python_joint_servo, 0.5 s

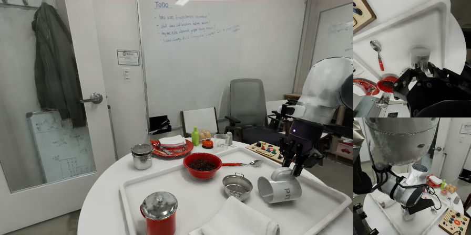R joints -63 44 33 -137 -51 167 -55, 445 -90 114, 8 21 -97, -94 35 0, 29. Camera 225 436 415, 85 -46 -25, -48 -88 -3
arm.servo_j([-1.093, 0.764, 0.584, -2.392, -0.898, 2.912, -0.957])
arm.gripper.move(0.029)

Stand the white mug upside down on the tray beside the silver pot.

arm.servo_j([-1.105, 0.813, 0.602, -2.358, -0.862, 2.909, -1.004])
